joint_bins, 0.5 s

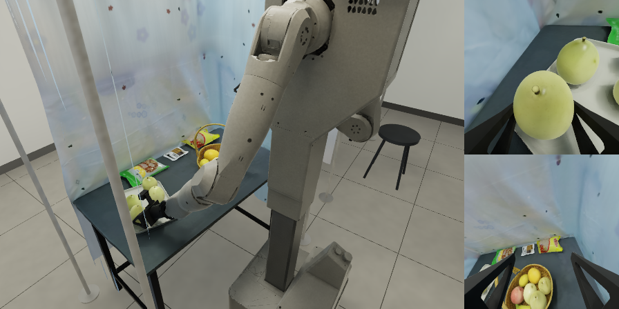R joints 30 7 -8 127 -15 -28 1, 446 -255 407, 94 -3 -34, -14 -94 -31, 89. L joints 1 38 -42 -61 52 -16 -27, 491 440 50, 81 29 -50, 26 -96 -14, 73. Torso joints -30. Base. Camera -370 951 1003, 49 -67 -56, -81 -59 0

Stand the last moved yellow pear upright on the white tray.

128 128 128 128 128 128 128 253 132 122 127 141 127 123 133 186 128 128 128 128
